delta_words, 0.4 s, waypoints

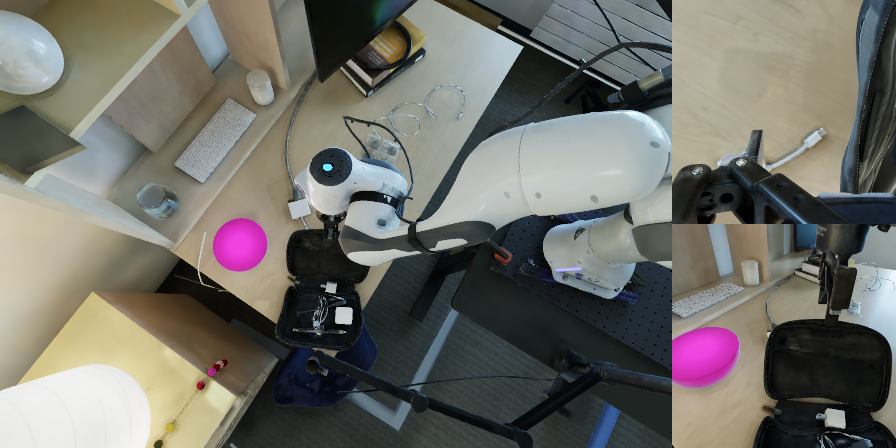R 0 838 196, 0 100 -5, -6 -5 -100, 83. Camera 967, 1 97 23, 100 -1 0

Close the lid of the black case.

R right 13 down 12 away 1 tipnear 33 tipleft 2 close 1
